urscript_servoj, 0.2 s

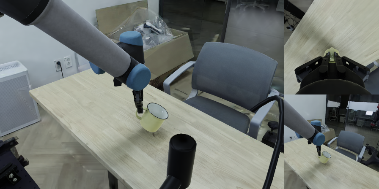R joints -188 -61 106 -139 -94 -141, 613 28 117, 6 -8 -99, 73 68 -1, 15. Camera 37 -528 689, 61 58 -54, 69 -73 0
servoj([-3.2873, -1.0580, 1.8487, -2.4334, -1.6410, -2.4695])
rq_move(209)

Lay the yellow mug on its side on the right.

servoj([-3.3121, -1.0670, 1.7860, -2.2934, -1.5821, -2.3172])
rq_move(255)
